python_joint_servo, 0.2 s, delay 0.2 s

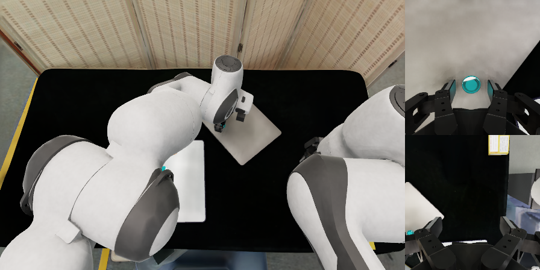R joints 0 -41 0 -155 1 113 45, 325 -247 297, -1 1 -100, -100 1 1, 85. L joints -27 42 0 -95 0 136 34, 606 -64 37, -1 0 -100, -96 29 1, 47. Camera 183 -19 852, 41 3 -91, 3 -100 -2
right.servo_j([-0.006, -0.722, 0.004, -2.697, 0.019, 1.967, 0.786])
right.gripper.move(0.085)
left.servo_j([-0.476, 0.735, -0.005, -1.653, 0.000, 2.381, 0.600])
left.gripper.move(0.047)

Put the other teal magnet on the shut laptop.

left.servo_j([-0.468, 0.656, -0.005, -1.734, -0.001, 2.385, 0.609])
